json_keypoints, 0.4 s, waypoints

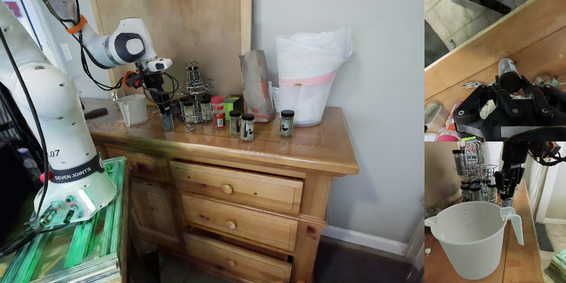R 286 273 83, 16 5 -99, -30 95 0, 45. Camera 216 -591 348, 26 85 -45, 94 -33 -9
{"arm": {"points": [266.6, 267.0, 201.4, 295.6, 241.7, 83.1, 276.2, 303.8, 83.0]}}

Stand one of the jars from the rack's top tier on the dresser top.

{"arm": {"points": [272.0, 270.9, 197.5, 295.9, 264.3, 79.4, 288.2, 288.9, 79.3]}}
